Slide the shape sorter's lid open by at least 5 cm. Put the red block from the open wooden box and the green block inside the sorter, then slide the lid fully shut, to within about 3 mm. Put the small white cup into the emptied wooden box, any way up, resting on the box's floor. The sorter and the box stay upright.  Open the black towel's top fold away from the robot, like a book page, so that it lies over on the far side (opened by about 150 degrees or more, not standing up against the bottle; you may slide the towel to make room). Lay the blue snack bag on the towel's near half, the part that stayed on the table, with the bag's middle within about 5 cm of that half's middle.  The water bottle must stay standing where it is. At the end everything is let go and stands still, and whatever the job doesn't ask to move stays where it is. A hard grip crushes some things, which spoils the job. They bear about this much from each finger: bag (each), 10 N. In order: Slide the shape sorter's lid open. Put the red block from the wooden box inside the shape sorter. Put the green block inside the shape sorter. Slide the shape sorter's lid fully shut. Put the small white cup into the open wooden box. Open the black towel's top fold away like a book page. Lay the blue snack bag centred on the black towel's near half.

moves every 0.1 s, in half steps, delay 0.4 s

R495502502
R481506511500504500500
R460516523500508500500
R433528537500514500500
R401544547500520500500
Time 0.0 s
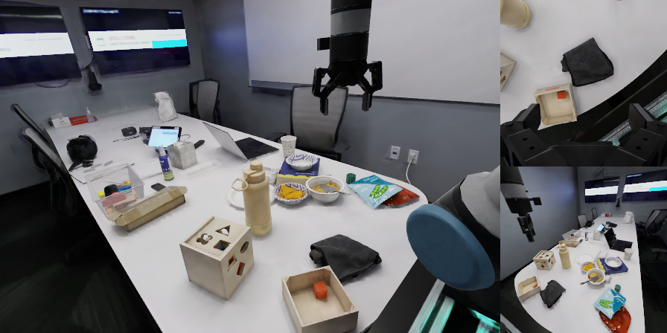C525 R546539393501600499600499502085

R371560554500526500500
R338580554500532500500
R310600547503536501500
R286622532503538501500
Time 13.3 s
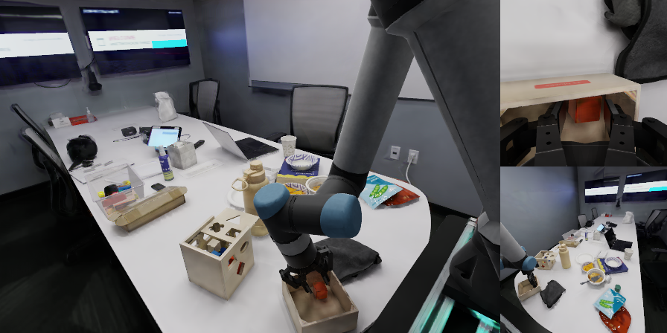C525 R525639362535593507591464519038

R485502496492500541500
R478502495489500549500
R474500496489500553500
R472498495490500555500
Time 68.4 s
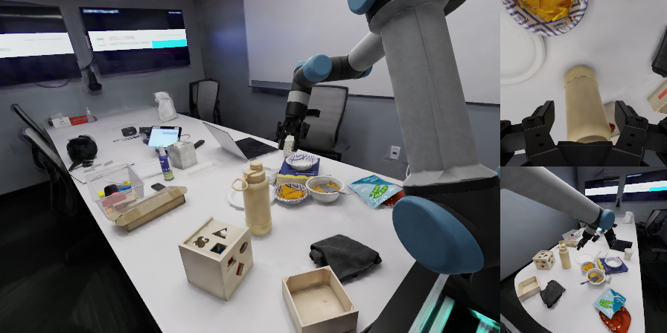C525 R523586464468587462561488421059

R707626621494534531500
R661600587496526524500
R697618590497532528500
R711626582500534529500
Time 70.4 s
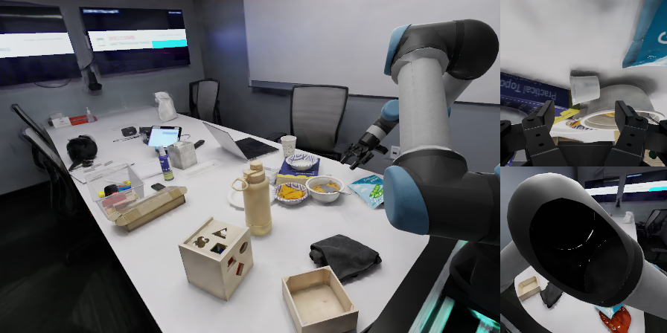C525 R591626504429567479528500404059

R508490503
R517482503
R520480504
R518482505
R513484505
R509488505
R506490504
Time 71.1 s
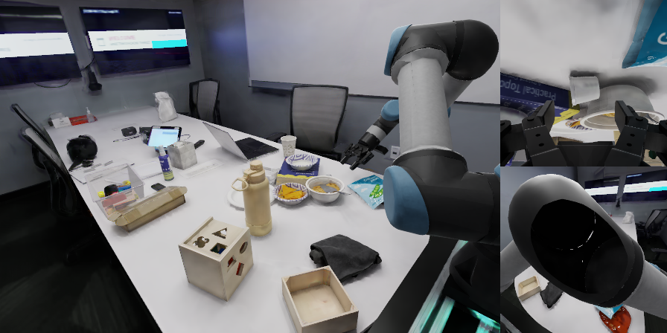C525 R591626504429567479529500404059

R506490504
R505492502
R503492503
R503496501
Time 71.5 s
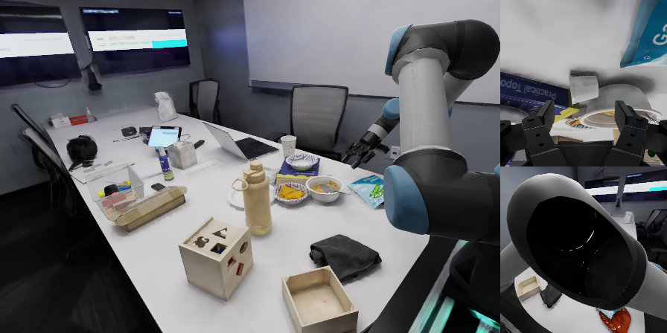C525 R593625504429567478529500404059

hold
hold
hold
hold
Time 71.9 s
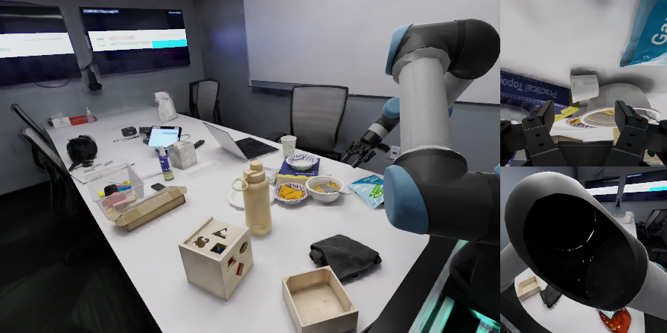C525 R593624504429567479529500404059

R497502499
R495502498507492501500
R490502498515482500500
R484502499524470500500
R479502498535458499500
R473502499544448500500
R469500499551438501500
R466500498556428503500
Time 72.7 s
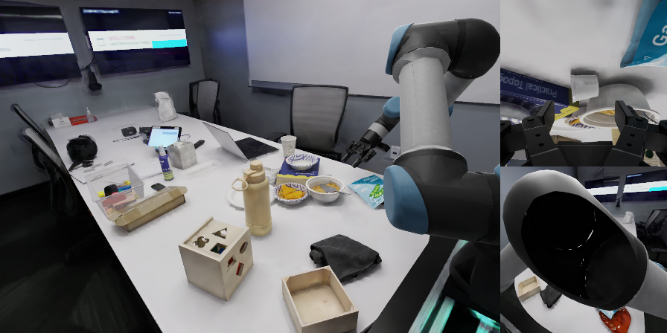C525 R593624504429568479531503405059

R464500499559422504500
R462500500561416503500
R462500500561414503500
R462498500559412504500
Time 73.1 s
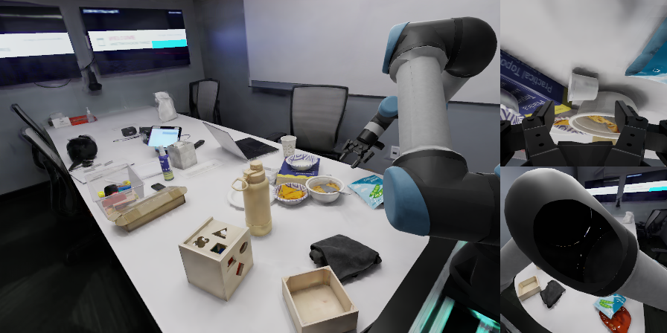C525 R591624504434572477550518415059

R463498501556414503500
R466496502553418505500
R468496502546426503500
R472498502539434504500
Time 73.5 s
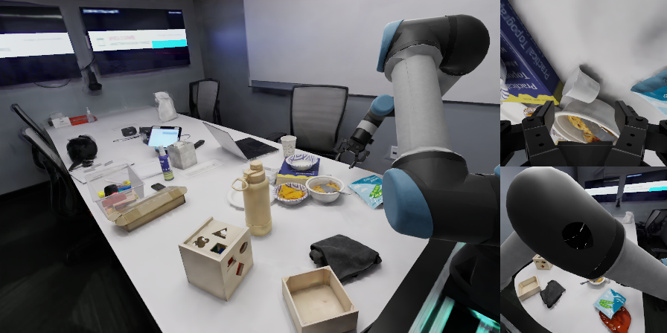C525 R587624504441577475573537443059

R477498502532446503500
R483498501522460501500
R487500500513474500500
R491500500507486501500
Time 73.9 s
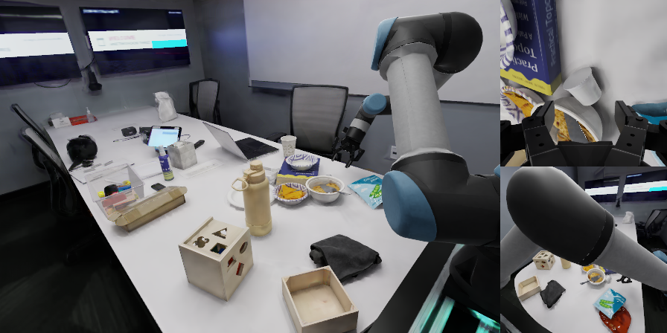C525 R583623505449582474586547481059

R493500499504492500500
R496500500
hold
hold
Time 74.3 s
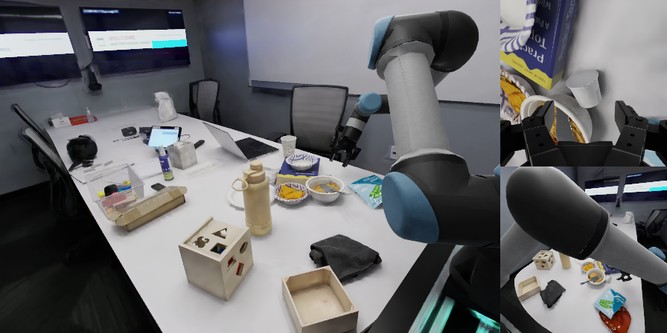C525 R581623505453584474587549502059

hold
hold
hold
hold
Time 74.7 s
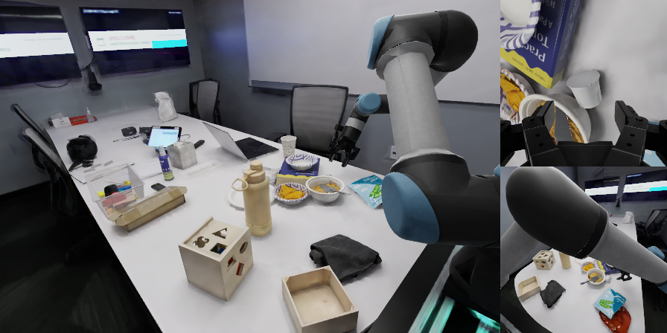C525 R581623505454585474587549505059

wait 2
R502500499501498502500
R504502498504492505500
R504502498508486507500
R505502498512478512500
R507504497514472516500
R509506496517466519500
R511506495521462521500
R511510495524458524500
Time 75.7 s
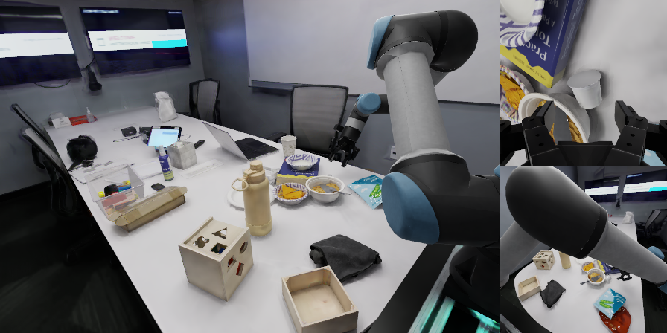C525 R581623505454585474586550509059

R514510496528454527500
R514512496531450530500
R515514495534446531500
R515514495539444533500
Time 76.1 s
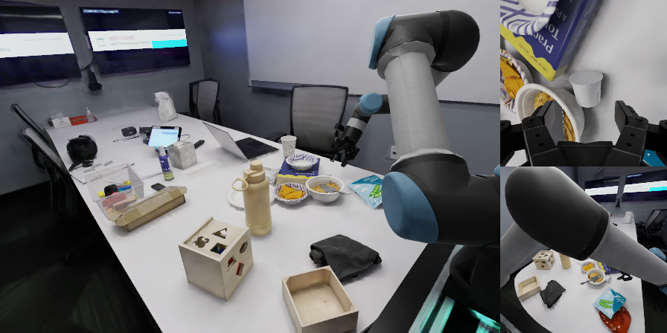C525 R581623505451583474580555524059

R515514495542442534500
R515512495543442536500
R517514494544442535500
R516514493544442535500
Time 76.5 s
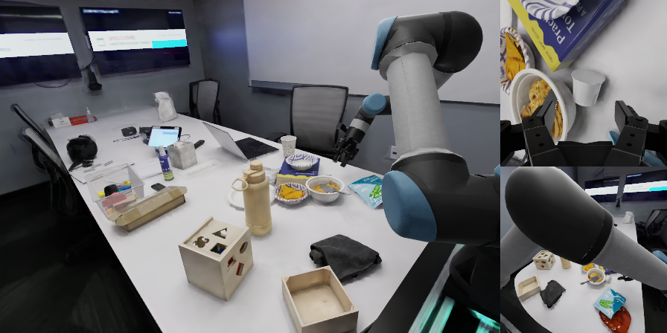C525 R583623504447581474566559547059

R517514494546442534500
R517514494548444533500
R517514494548446533500
R515512495548448533500
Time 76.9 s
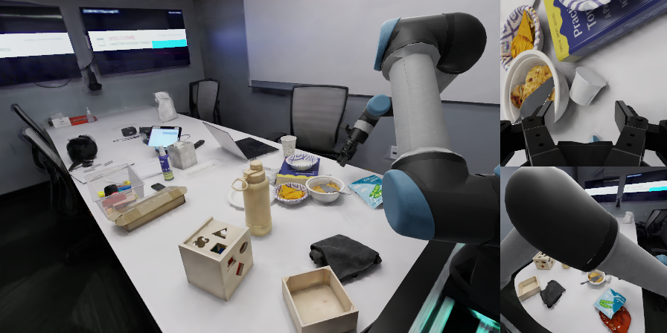C525 R584624504442578475544555571059

R515512495547450531500
R515512495545452530500
R515512495544456528500
R514512496541460527500
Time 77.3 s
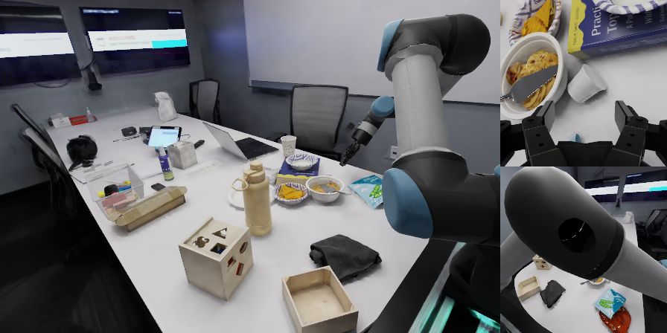C525 R586624504438575476517543589059

R514512496539464524500
R512510497536468521500
R512510497531472519500
R509510496527476516500
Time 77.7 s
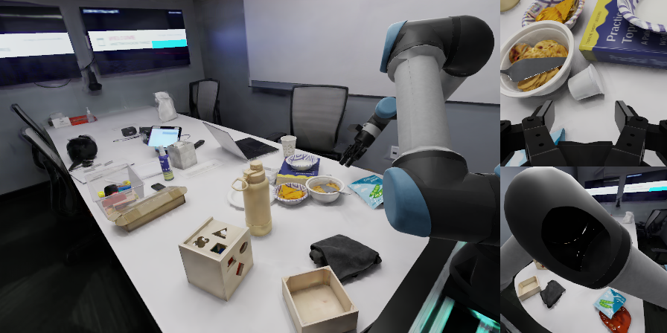C525 R588625503434571477494525597059

R507510497519482513500
R505510498515486509500
R504510498507492506500
R504510498504496505500
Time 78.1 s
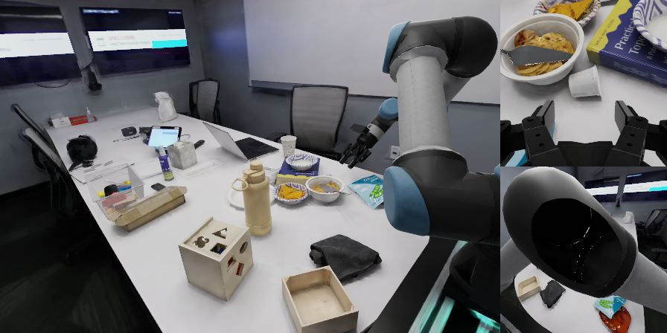C525 R589625503431569478478509597059

R502508499
R502508499
R502506499
R502506499
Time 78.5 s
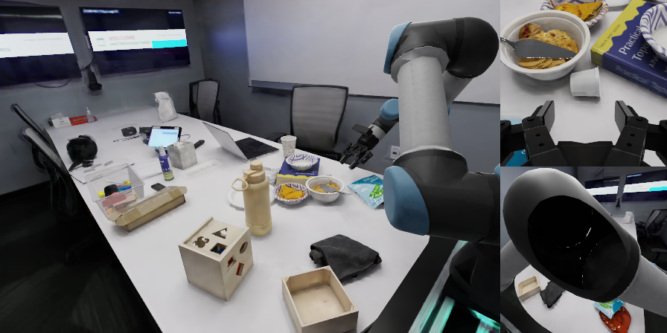C525 R590625503429567479472501596059

hold
hold
hold
hold
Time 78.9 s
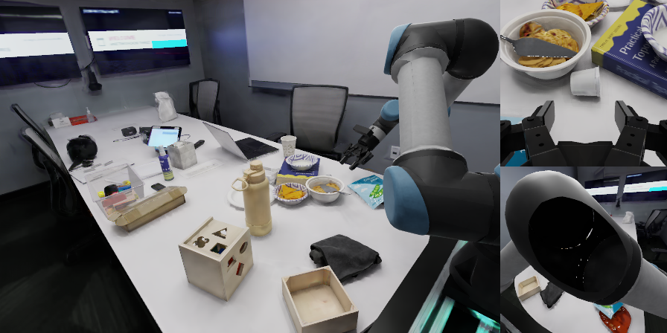C525 R590626503428567479471500596059

hold
R490506498499500498506
R482514495499502498506
R480516494499502498506
R473522493500502500495
R469526490500504500490
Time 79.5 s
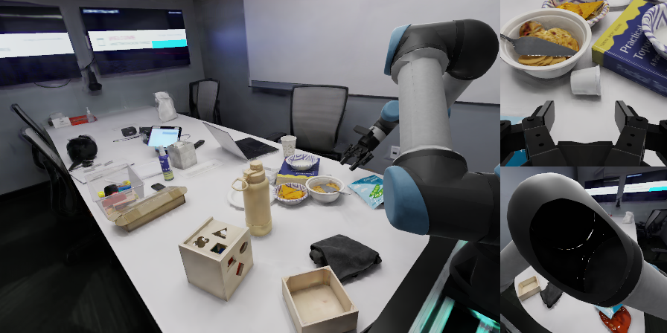C525 R590626503428566479471500596059

R469524490500502500489
R466528489500502500489
R466530489
R464532488
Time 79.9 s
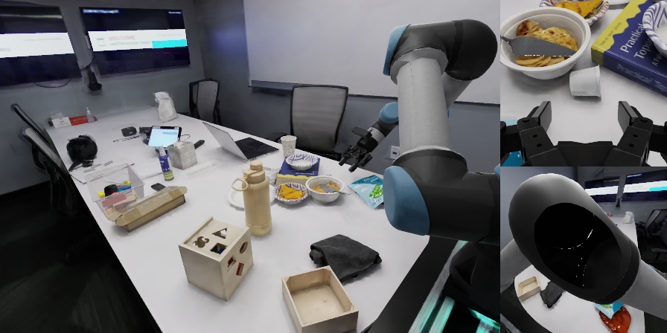C525 R588628503429567479472500596065

R467528491
R466528489
R465530490
R464532488
